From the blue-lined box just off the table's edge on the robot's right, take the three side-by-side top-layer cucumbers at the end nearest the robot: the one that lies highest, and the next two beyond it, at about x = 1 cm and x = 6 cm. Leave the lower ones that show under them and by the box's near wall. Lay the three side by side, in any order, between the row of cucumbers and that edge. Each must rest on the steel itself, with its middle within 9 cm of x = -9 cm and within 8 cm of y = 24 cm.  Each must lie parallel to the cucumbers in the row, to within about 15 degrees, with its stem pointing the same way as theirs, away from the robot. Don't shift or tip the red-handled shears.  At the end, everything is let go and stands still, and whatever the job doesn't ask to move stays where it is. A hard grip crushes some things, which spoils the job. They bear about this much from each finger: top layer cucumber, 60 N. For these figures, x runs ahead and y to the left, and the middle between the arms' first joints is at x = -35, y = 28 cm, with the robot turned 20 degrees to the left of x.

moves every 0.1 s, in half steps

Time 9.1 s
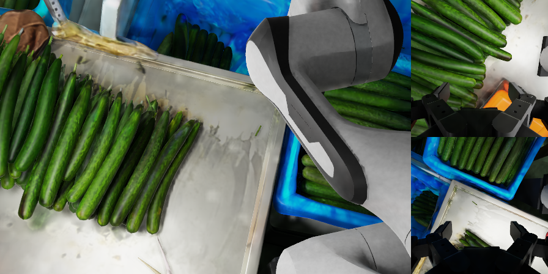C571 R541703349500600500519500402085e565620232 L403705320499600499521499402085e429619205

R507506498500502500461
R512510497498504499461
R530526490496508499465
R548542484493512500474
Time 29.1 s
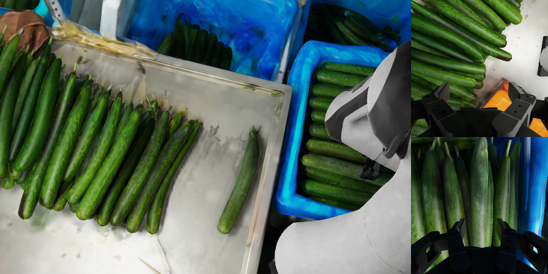C571 R591780332494599487469486406046e568618296 L403705320499600499521499402085e429619205

R517564491
R519554495
R518548499
R520538500
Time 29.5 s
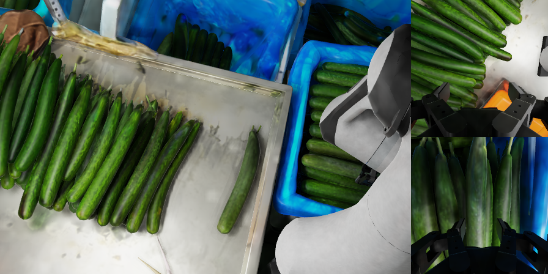C571 R591786330494599486469485406046e570621304 L403705320499600499521499402085e429619205

R517534501
R517528501
R517524501
R516520502
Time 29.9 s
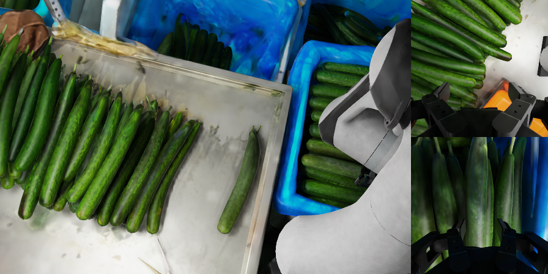C571 R591788330494599486469485406046e572623306 L403705320499600499521499402085e429619205

R516518502
R516516502
R516516502
R514516501
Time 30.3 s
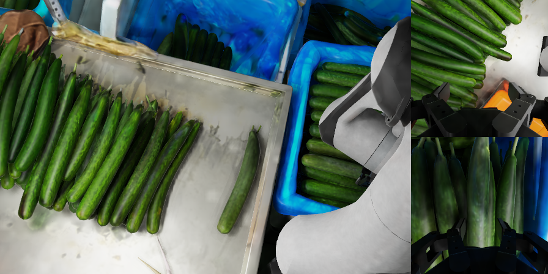C571 R593789330495599487469486406046e572624307 L403705320499600499521499402085e429619205

R510512500
R506508502
R503506502
R503506502
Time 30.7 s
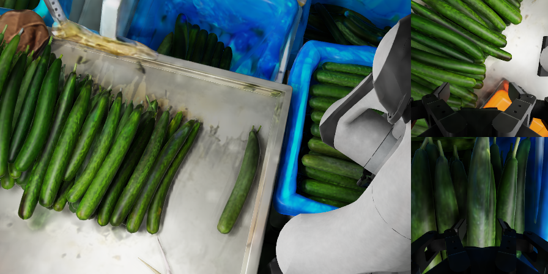C571 R593790330495599487470486406046e573624308 L403705320499600499521499402085e429619205

R503504502
R502504501
hold
hold
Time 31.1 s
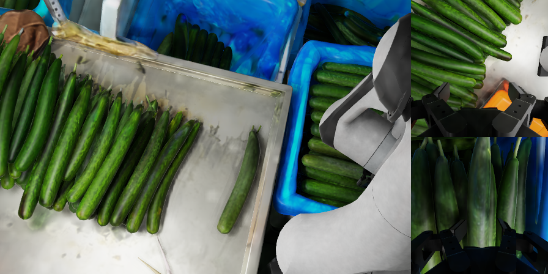C571 R593790330496599487470486406046e573625309 L403705320499600499521499402085e429619205

R502500504500502500460
R502498504500502500460
R502498504500502500460
R497498498497500500466
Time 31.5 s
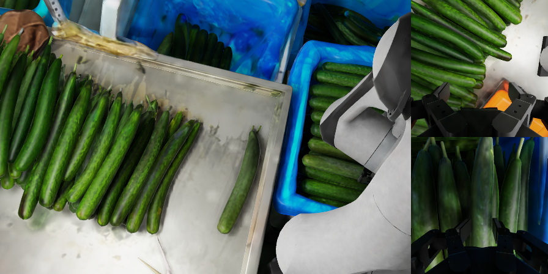C571 R594791331496599487469487406034e574625309 L403705320499600499521499402085e429619205

R497498498497500500466
R497498498497500500466
hold
hold
hold
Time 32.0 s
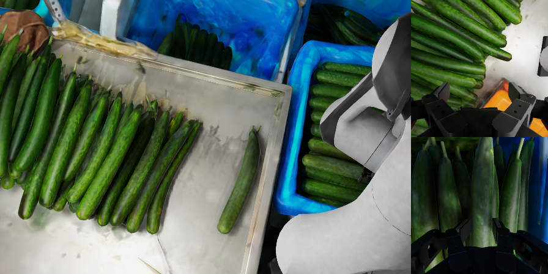C571 R594791331496599487470487406034e573625309 L403705320499600499521499402085e429619205

hold
hold
hold
hold
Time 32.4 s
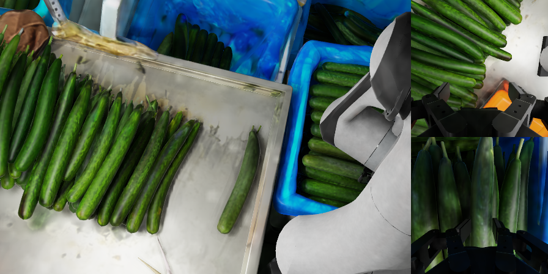C571 R594791331496599487470486406034e573625309 L403705320499600499521499402085e429619205

hold
hold
hold
hold
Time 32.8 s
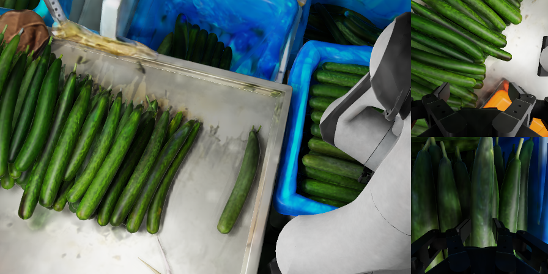C571 R594791331496599486469486406034e573625309 L403705320499600499521499402085e429619205

R497490500
R497482500
R498458506
R497434510
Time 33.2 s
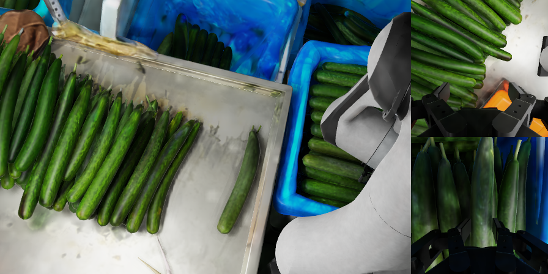C571 R594789331496599484469484406032e572624308 L403705320499600499521499402085e429619205

R490400523502492501490
R482372534503488502469
R456360544502476504469
R435360549504466505469
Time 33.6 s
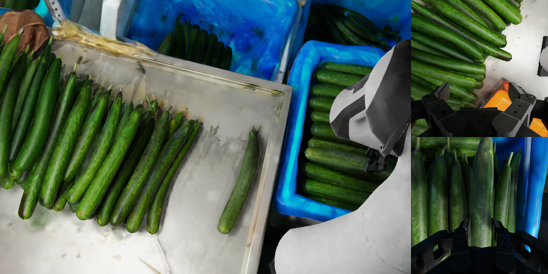C571 R593776334497598480477480405031e567617294 L403705320499600499521499402085e429619205

R410378549504452505490
R393398544505442504490
R379420536503434502490
R371438530503428502490
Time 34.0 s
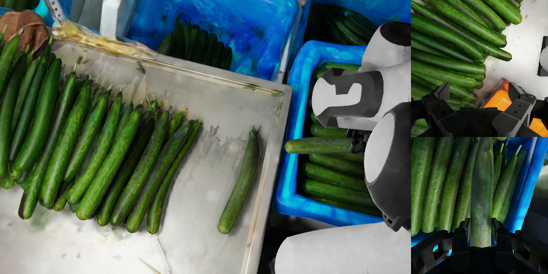C571 R578762341502598479503479402031e564613278 L403705320499600499521499402085e429619205

R366450521503424502490
R365458512504422505490
R363464501504420505490
R361468494504420505490
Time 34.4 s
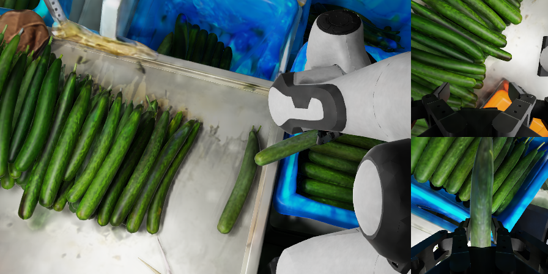C571 R561758344509598480533478408031e561612274 L403705320499600499521499402085e429619205

R353472481502420504490
R349474473502420504490
R341480461501422506490
R337484453501422506490
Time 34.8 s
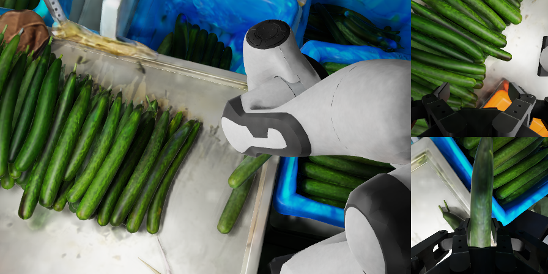C571 R539756341517597485565478427031e558612272 L403705320499600499521499402085e429619205

R343494448498428506490
R350502446498432506490
R375520452498446506490
R395540460497456508490
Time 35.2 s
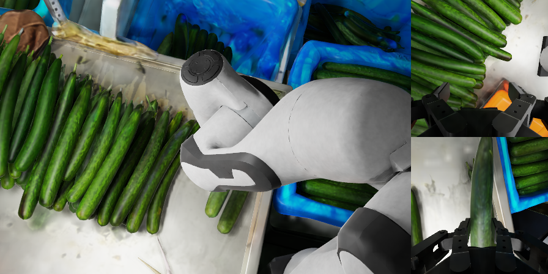C571 R516757331522597492586477455031e554612272 L403705320499600499521499402085e429619205

R425558476497472508490
R448568486497482508490
R466566494497488508490
R476560502498492506490
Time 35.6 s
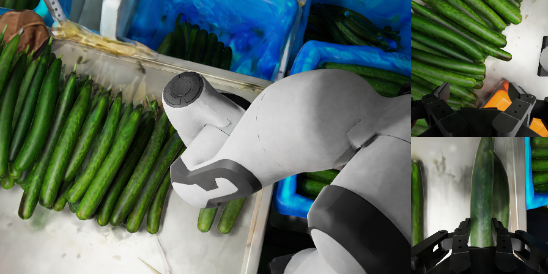C571 R510764327522597492590477463031e548613278 L403705320499600499521499402085e429619205

R480548507501494506490
R483538509502496507490
R483528512504498505490
R486522512504498505490
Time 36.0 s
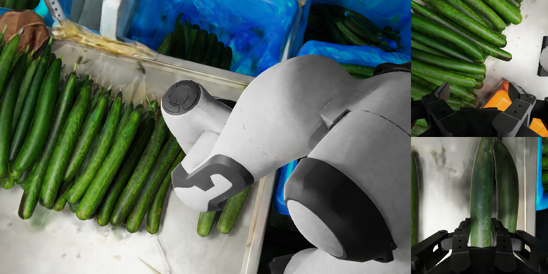C571 R509771326522597491591476465031e543615285 L403705320499600499521499402085e429619205

R487516513504498505490
R489514514504498508490
R489510514504498508490
R491508516504500508490
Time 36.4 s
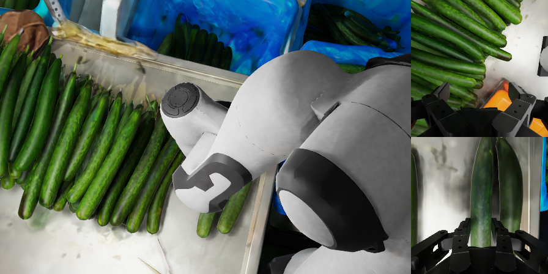C571 R509773326522597491591476465031e542616287 L403705320499600499521499402085e429619205

R491506516504500505490
R491506516504500505490
R492506514502498507490
R492506514502498507490
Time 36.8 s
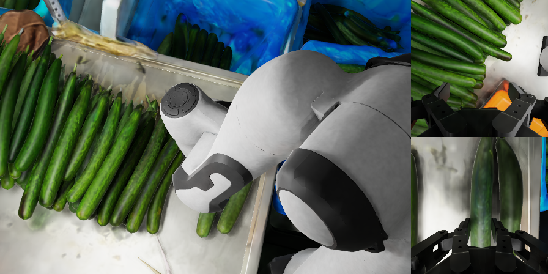C571 R509773326522597491591476465031e542616287 L403705320499600499521499402085e429619205

R492506514502498507490
R490506513502498507490
R490506513502498507490
R491506511502498507490
R491504511502498507514
R493502510501498506509
R495496506500498503509
